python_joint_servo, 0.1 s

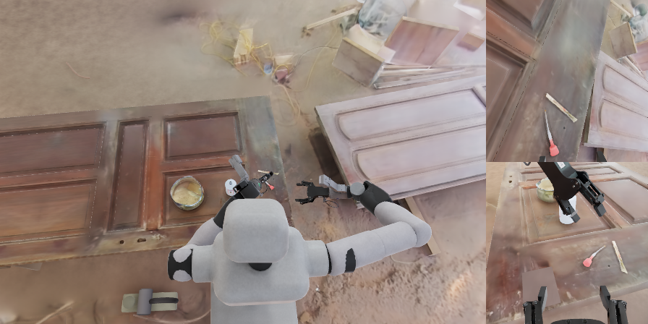R joints 57 73 -103 -80 61 -33 51, 361 -221 95, 18 89 -41, 98 -20 0, 70. L joints -16 5 43 -107 -94 11 74, 423 -65 119, 53 -37 -77, 35 -73 59, 69. Camera -149 48 1359, 47 -1 -88, -4 -100 -1
right.servo_j([0.999, 1.271, -1.792, -1.405, 1.057, -0.572, 0.882])
right.gripper.move(0.070)
left.servo_j([-0.279, 0.081, 0.755, -1.860, -1.635, 0.194, 1.299])
left.gripper.move(0.069)

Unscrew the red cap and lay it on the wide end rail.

finish()
